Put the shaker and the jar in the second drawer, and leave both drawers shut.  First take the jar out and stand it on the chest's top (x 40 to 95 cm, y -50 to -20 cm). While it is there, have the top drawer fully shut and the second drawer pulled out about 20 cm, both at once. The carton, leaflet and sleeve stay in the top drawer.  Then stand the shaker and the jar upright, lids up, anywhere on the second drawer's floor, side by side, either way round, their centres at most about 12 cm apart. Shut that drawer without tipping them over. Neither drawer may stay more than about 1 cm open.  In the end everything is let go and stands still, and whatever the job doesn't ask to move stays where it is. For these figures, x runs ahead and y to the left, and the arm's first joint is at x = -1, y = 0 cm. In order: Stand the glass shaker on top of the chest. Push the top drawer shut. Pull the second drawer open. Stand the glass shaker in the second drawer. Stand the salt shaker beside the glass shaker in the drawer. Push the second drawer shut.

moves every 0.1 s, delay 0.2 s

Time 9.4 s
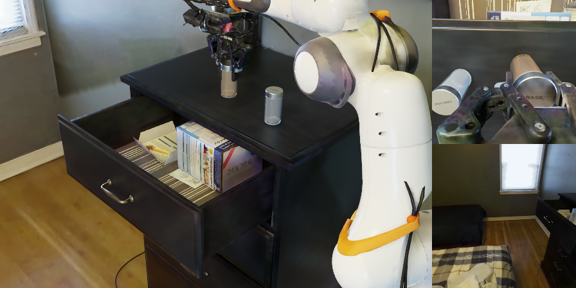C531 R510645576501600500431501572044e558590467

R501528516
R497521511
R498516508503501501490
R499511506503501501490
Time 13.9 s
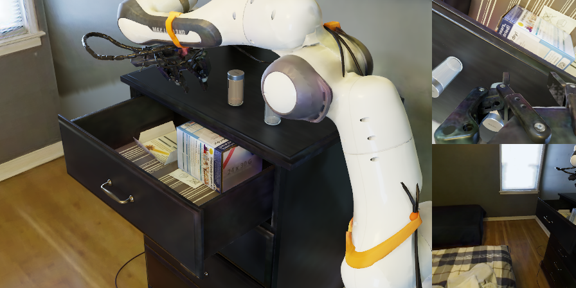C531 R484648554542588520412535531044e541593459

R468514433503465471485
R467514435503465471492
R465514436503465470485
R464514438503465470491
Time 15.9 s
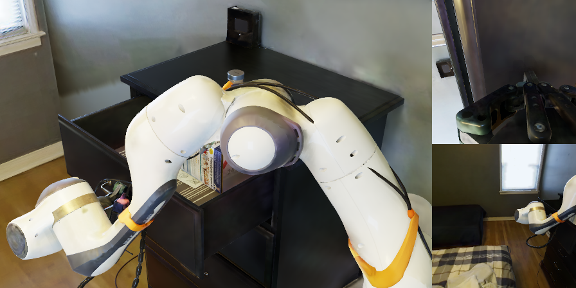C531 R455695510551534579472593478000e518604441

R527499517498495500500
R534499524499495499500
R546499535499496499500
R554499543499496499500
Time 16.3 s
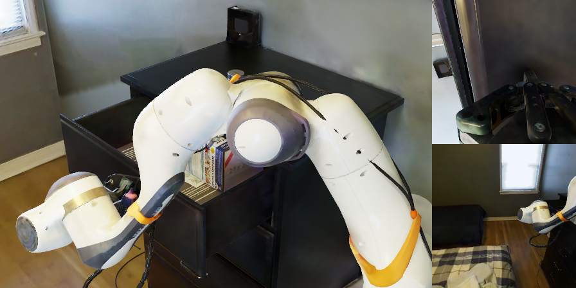C531 R458695512549535580472593476000e521601442

R561498548498496499500
R564498549498496500500
R565498548498496500500
R565499546498496500500
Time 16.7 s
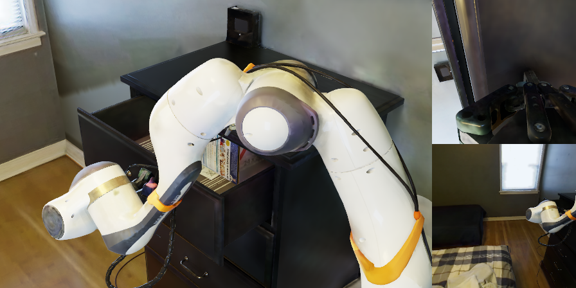C531 R470694525549535580472593477000e526597445

R564499543498496500500
R562500541497496500500
R558500538497496500500
R555500534497496500500
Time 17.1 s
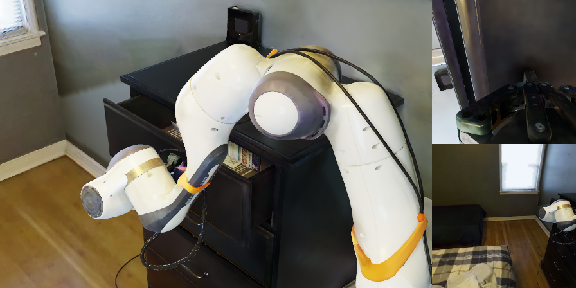C531 R485694541549534580472593478000e533592448

R545500525497496500500
R536500517497496500500
R528500509497496500500
R523500505497496500500
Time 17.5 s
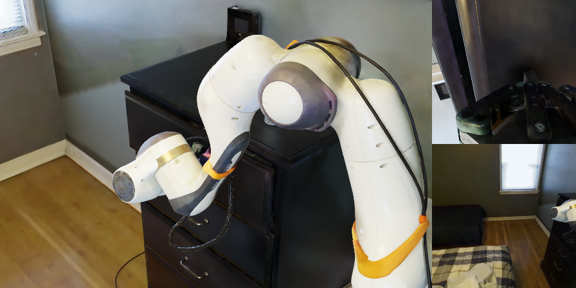C531 R497694552550534580472593478000e538590450

R517501500497496500500
R516501498497496499500
R516501498497497499500
R516501498497497499500
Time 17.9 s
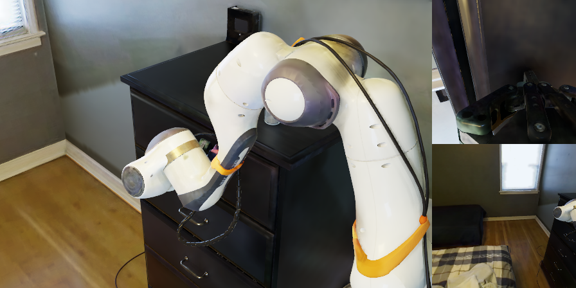C531 R499694554549534580472593477000e540590451

R516501498497497500500
R516501498497497500500
R516501498498498499500
R516501498
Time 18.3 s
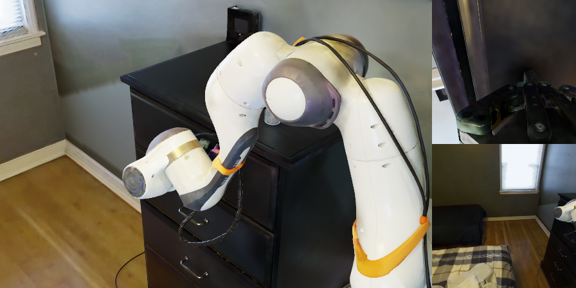C531 R499694554547535581472593476000e540589451

R516501498
R516501498
R516501498
R516501499
R516501498
R511505495
R506508492
R495518484498499499514
R483528476498499499507
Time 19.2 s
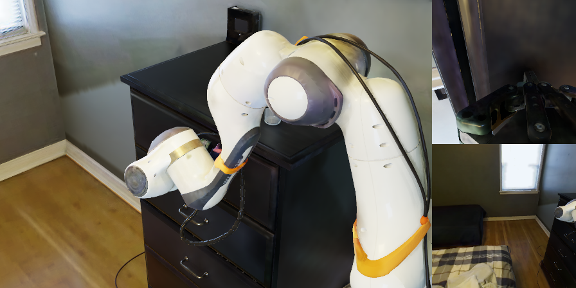C531 R499694554547535581472593476000e540589451

R470546473498499499512
R459559473
R457571485499501498513
R460578497499502498507
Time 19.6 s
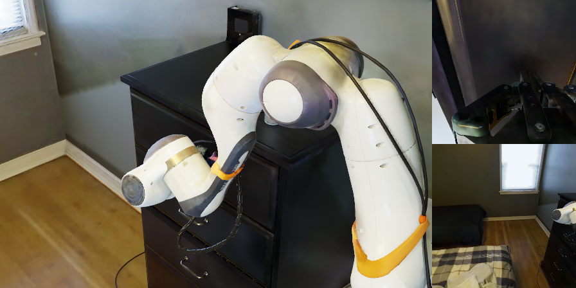C531 R492703549545536582472593475016e534595453

R465583509498502498513
R468584516498502499507
R469583520498502499512
R468583521499501499507
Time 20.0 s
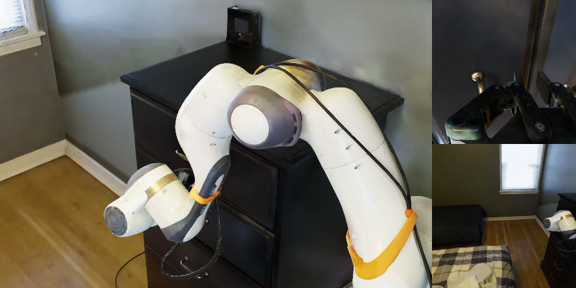C531 R484721551546535582473593475030e523608458

R472578521499501500511
R476573521499500500505
R483559517
R487546514
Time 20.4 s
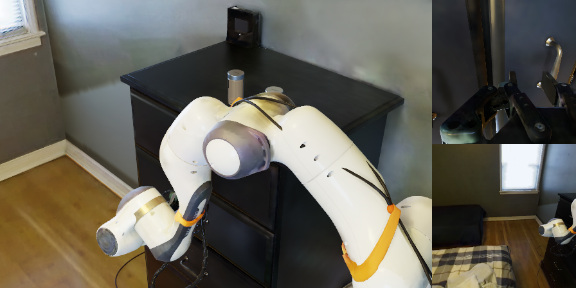C531 R478741558547534581473593476041e515626464

R489531507
R490520502497499501500
R491514498496498501500
R493512496496498500500
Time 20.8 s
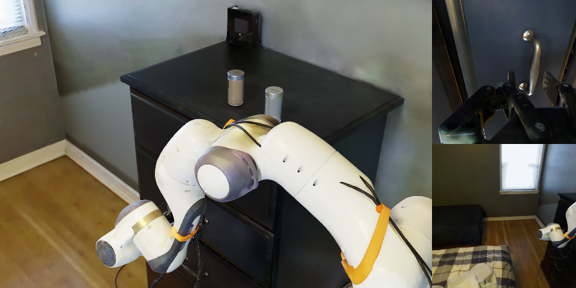C531 R477750562548533581473594478040e512637466

R495512494496498500500
R496513494495498500500
R497511494496498499500
R498508495497499499500
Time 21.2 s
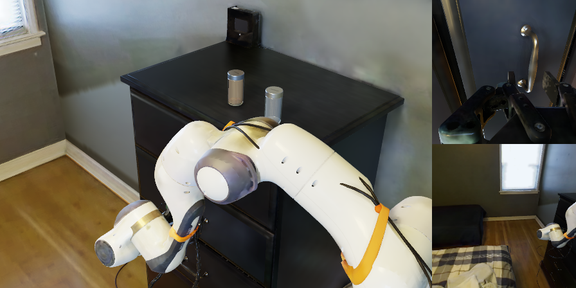C531 R476751562547534581472593477040e512638467

R499504496
R499502498
hold
hold
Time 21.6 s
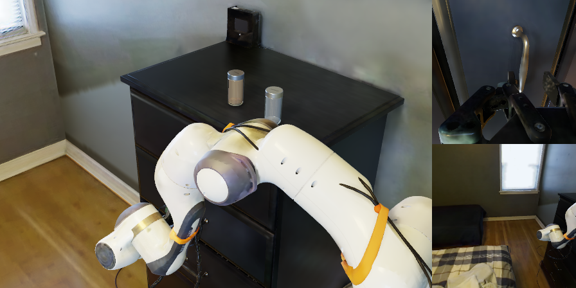C531 R475753561546535581473593475040e512639467

hold
hold
hold
hold
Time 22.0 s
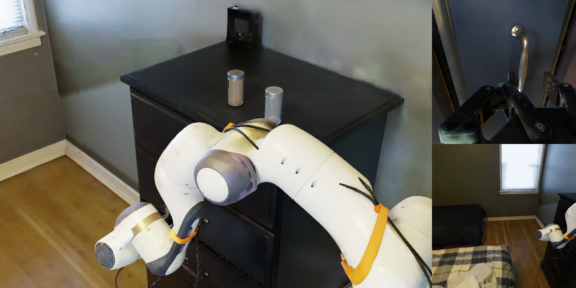C531 R475753561547536581473593474040e512639467

hold
R503502504
R506504509
R510507516
R513509522
R512509524
R511508524
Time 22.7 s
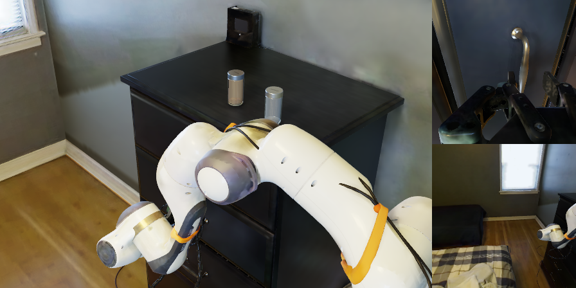C531 R478754564548536580473593474040e513640468

R505505518501498500460
R500502511501497500460
R497500507502497499463
R496498504502497499474
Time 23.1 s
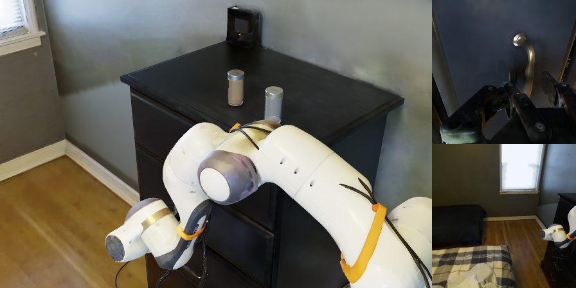C531 R481757569549538579472592473026e514642471

R496498504502497499484
R495502502501497500491
R495502502501497500491
R495502502501497500491
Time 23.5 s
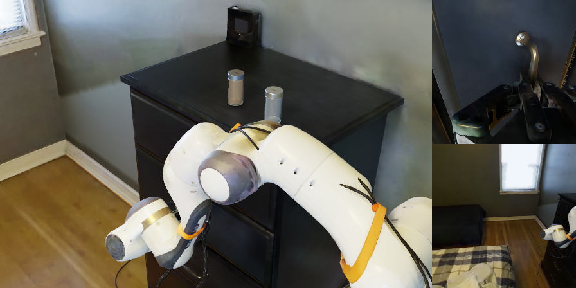C531 R481756569549537579472593474009e514642471

R495502502501497500491
R495502502
R495502502
R495502502
R491502499
R488502495
R478502486
R468502477
R457502466
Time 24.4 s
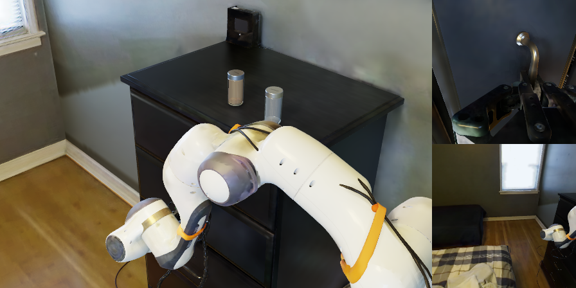C531 R481756569549536580473593475009e513642470

R448502458
R443502453
R443502452
R444502453
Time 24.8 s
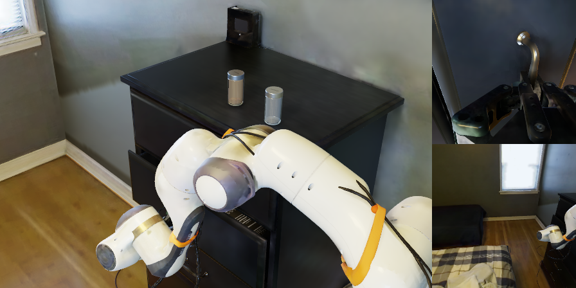C531 R472756561547535581474593475009e510644466

R447502456
R449502457
R450502458
R453502461
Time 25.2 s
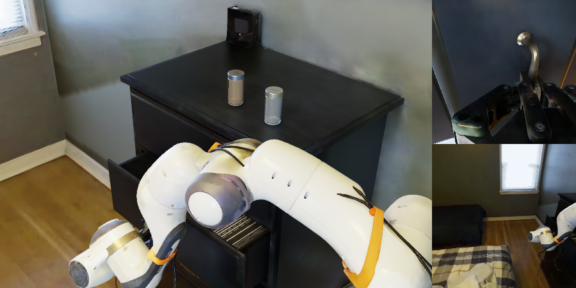C531 R458756548546535582474593475009e506648459

R456502463
R464502471
R471502478
R481502487
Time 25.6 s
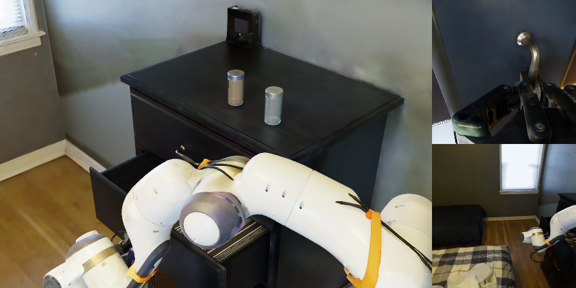C531 R446756536546535582474593475009e502655453

R488502493
R493502498
R495502499
R495502499
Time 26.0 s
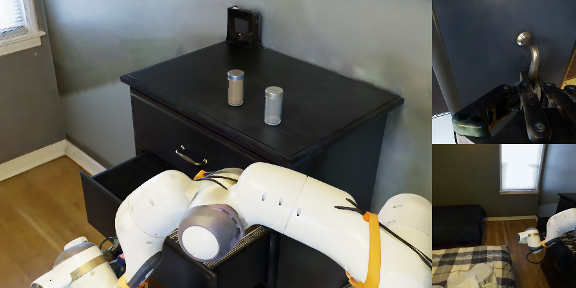C531 R443756534546534582475594475009e502658450

R495502499
R495502499
R495502499
R495502499
R495502499
R495502499
R495502499
R495502499
R495502499498501502531
R495502499498501502531
R495502499498502501530
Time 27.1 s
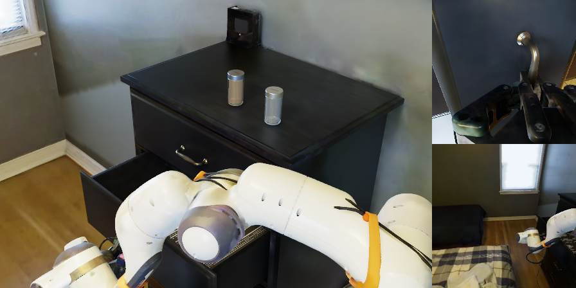C531 R443756534546534582475594475010e502658450

R499500499499502500520
R502500498499503500510
R504500497
R505499497
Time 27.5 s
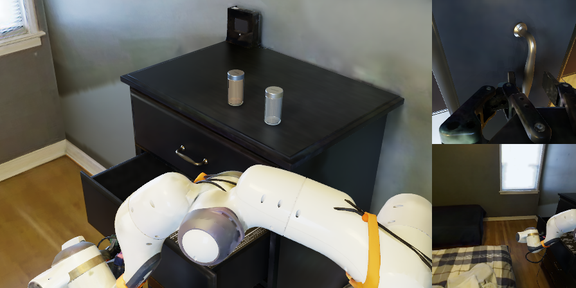C531 R441757534545536582473593474040e502660450

R505498498
R504498498
R503498499
R502499500
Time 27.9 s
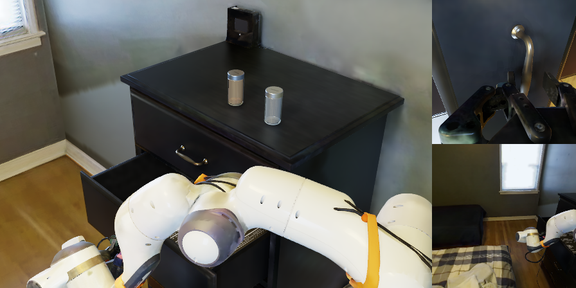C531 R442757534547536581473593474040e502660450

hold
R496496495
R491492489
R485478479499502502500
R480465470499503504500
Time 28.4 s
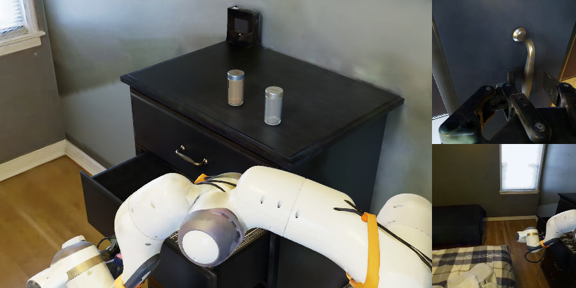C531 R442756533547536580473593474040e501659450

R490443473498510511506
R503426479497516517506
R516415489496522523510
R528411496495525526505
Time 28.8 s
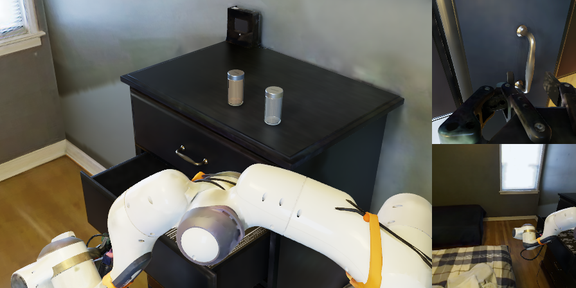C531 R437746525551542575464590475046e502652449

R536412502495525526509
R541415504496525525500
R543419506496523524508
R543423507497522523500
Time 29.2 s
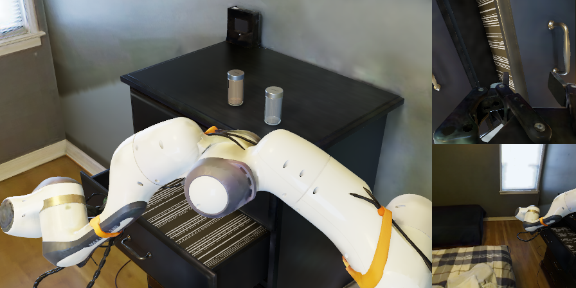C531 R441719527555560557437575482057e508630454

R541425509498522524508
R540427512498522524500
R539428513498523525508
R539429515498523525505
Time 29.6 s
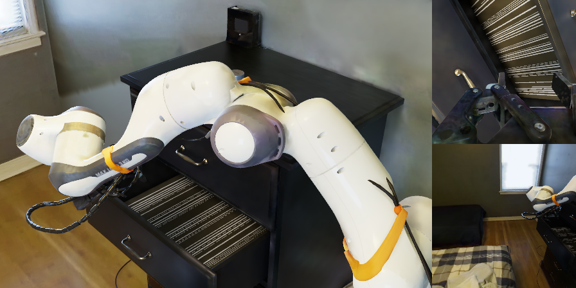C531 R451695532552575541419558495065e521610457

R538429516498524525508
R537429516498525525505
R536430517498526525508
R535431519497526525505
